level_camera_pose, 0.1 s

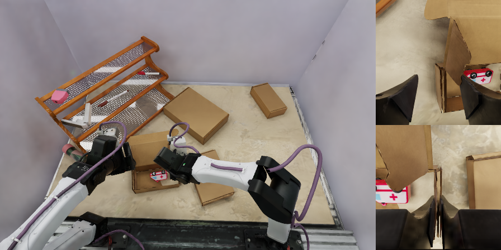R -37 813 329, -14 82 55, 98 4 19, 8. L -236 757 336, 8 77 63, 96 -22 15, 60. Camera 856, 0 83 56, 100 0 0
R491703332486582555598504519008 L441689334508577563596478515060

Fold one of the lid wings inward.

R491703332486582555598504519001
